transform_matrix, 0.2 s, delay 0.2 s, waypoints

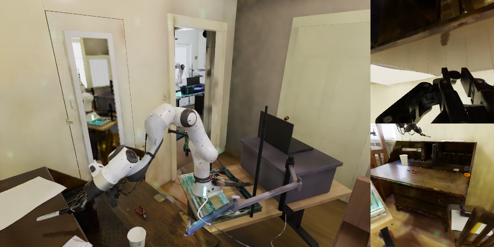R 727 325 323, 78 -6 -62, 7 100 -1, 22. Camera 467 1097 940, -28 -90 -34, -95 30 0
matrix: -0.623 0.067 0.779 0.727 0.036 0.998 -0.057 0.325 -0.781 -0.008 -0.624 0.323; gripper: 0.022

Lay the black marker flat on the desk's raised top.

matrix: -0.541 0.020 0.841 0.764 0.006 1.000 -0.020 0.328 -0.841 -0.006 -0.541 0.301; gripper: 0.000
